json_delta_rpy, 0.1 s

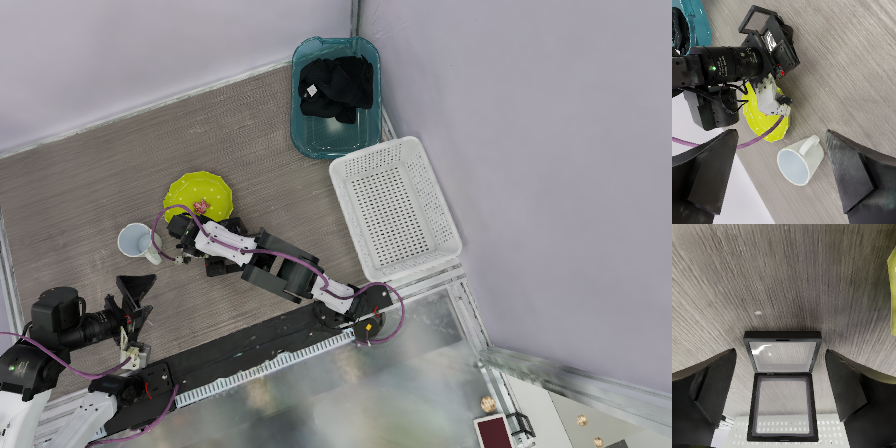R 247 -78 23, -1 -2 -100, 99 -17 -1, 86. L 173 113 224, 6 -75 -66, -54 54 -65, 86. Camera 9 -263 1107, 19 -7 -98, -35 -94 0

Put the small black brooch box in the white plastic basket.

{"right": {"grip": 1.00}}
